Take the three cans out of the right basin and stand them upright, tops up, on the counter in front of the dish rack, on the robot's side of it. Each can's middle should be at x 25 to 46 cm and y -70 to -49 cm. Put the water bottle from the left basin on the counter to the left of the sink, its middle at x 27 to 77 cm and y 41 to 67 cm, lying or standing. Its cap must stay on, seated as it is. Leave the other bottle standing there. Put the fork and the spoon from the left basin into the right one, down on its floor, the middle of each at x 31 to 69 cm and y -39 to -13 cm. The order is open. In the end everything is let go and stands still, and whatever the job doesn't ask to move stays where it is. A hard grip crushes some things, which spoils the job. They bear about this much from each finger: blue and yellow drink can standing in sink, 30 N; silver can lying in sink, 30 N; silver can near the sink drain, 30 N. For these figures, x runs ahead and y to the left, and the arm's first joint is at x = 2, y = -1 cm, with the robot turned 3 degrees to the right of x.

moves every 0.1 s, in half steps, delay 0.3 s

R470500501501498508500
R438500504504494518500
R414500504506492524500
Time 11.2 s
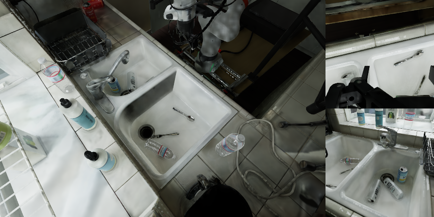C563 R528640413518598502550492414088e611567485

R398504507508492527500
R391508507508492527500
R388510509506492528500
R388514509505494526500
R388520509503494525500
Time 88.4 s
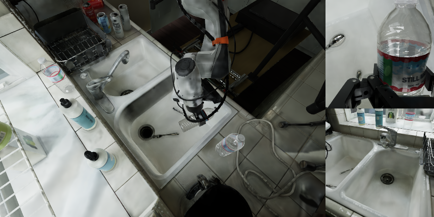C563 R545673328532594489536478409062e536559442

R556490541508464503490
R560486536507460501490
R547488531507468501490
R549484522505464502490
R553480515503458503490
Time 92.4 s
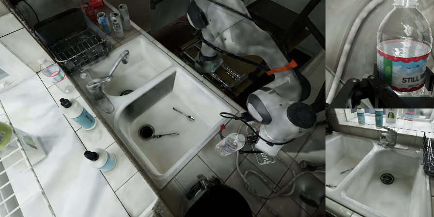C563 R609675300522598505597478514062e544576401

R491516491495502509524
R491512491495500509524
R491508495496502506518
R494502496498502505509
R493498499
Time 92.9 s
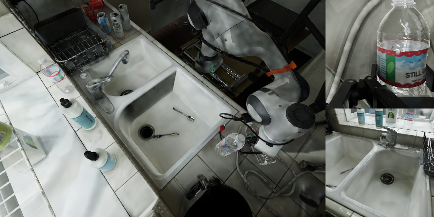C563 R608676299520598504597480515076e545576401

R494496501
R496494502
R499496503
hold
R500502504
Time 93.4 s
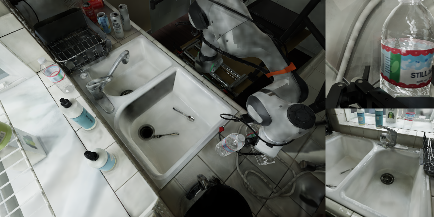C563 R608677298518598502597482515086e546576400

R500504504
R500504504
R500502504
R502502504
R502502504
R502502504
R500502504
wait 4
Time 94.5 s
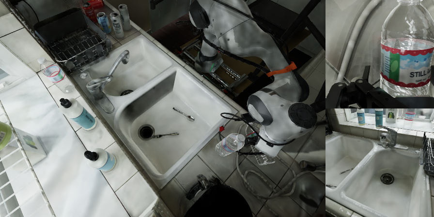C563 R608677299518598503597482514086e546574402

R498464501
R496432500
R483392510500502504500
R471364519500504509500
R455384540501508517500
R441416559503510525500
R437448570502512530500e558428586
R433474579502510530500e566430588
R431484584502508528500
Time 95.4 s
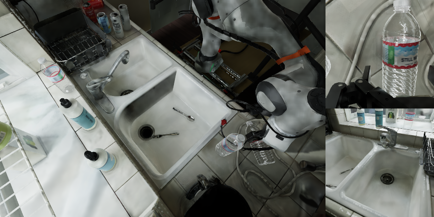C563 R600658302507600502599492511086e551566410

R425488587502508528500
R443490568501504522500
R441494564500500520500
R439500565499496518500
R432502568499494518500
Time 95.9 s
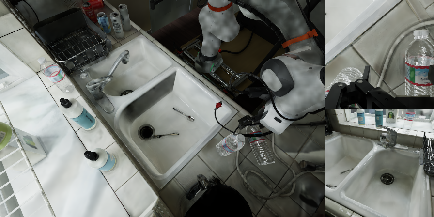C563 R589656314492600504600508505086e560558422

R446502551496494515500
R442508551496490515500
R438514552495488513500
R427518557495486513500
R441512540493488510500
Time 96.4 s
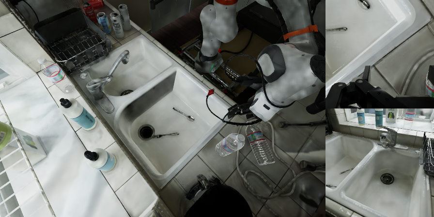C563 R579656326482598506598518506086e576553435

R446518540494484505500
R448524541495480502500
R443534548496476500500
R457528537495480498500
R457534537496476495460
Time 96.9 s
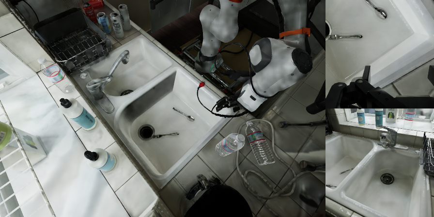C563 R568659334476597505597523510086e588552443

R457542537496472491460
R451550542495468489460
R464542532496476491460
R464548532497474488466
R466552531497468484475
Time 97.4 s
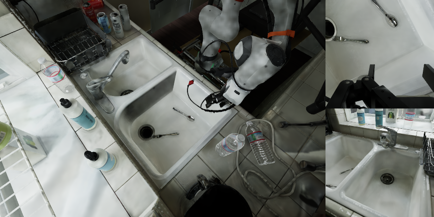C563 R557665342478597502595521522064e592552449

R462558533496464482485
R457568535497462479494
R458576532497460475500
R471570524498464477500
R473576519498462472500
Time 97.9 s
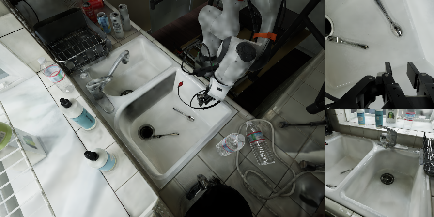C563 R546675351485599499591514538030e588552450

R472580517499460470500
R480568509497466475500
R475574509498466472500
R474578510498462472500
R480566505497468475500
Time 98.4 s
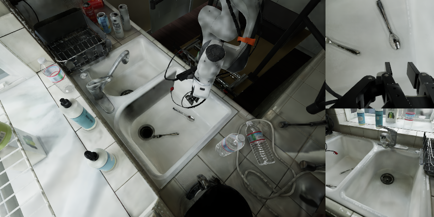C563 R538685358498600499584502555030e579551446

R478576501496470476500
R477584497496470476500
R474588496496468476500
R478600495496472477500
R482608490495476480500
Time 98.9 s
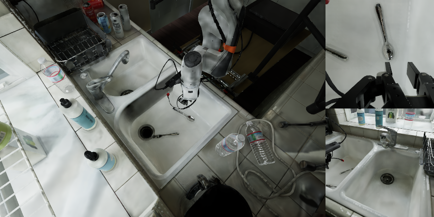C563 R534696363511599501572491569030e567552439

R486608489496480482500
R489590485496482486500
R493580484496486491500
R495570480495488494500
R498564481496490495500
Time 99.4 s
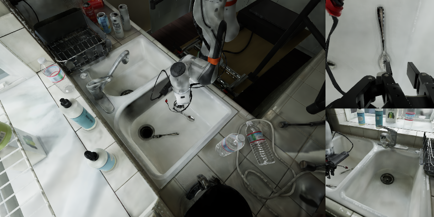C563 R531712366522598504562483577030e551557429

R499556483497492497500
R497550484497492497500
R497544484497492497500
R499540483497494497500
R499538483495494498500
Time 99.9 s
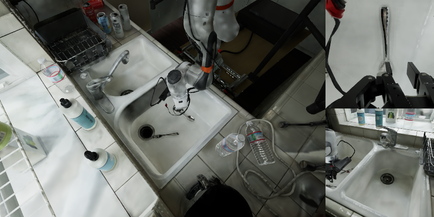C563 R531721366524597504560482578030e543561424

R499538483496494500500
R500538485496494500500
R500532485497494499500
R500526485497494499500
R499520483497494499500
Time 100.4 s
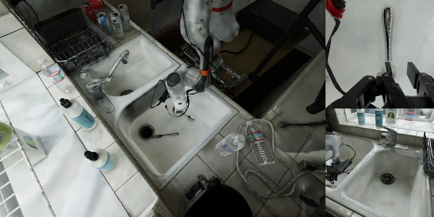C563 R531725366524597504559482579030e540564422

R499516483496494500500
R500516485496494500500
R500516485496494500500
R501514487
R502512490
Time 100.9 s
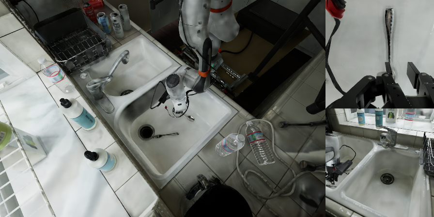C563 R531726366524597504559482579030e538565420

R501506493
R501502497
hold
R498496501
R499496503
